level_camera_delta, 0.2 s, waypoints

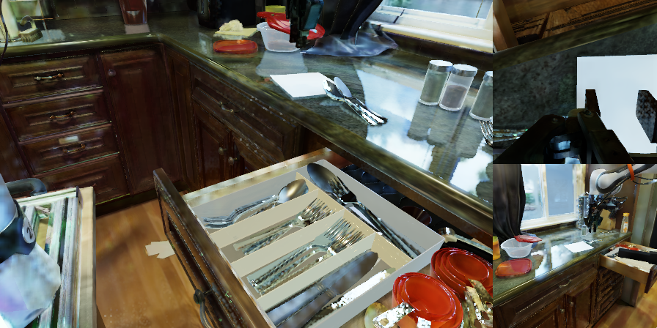R 113 151 726, -3 100 6, -26 -6 96, 35. Camera 278, 0 55 84, 100 0 0

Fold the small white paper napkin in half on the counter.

R510500540501503503499
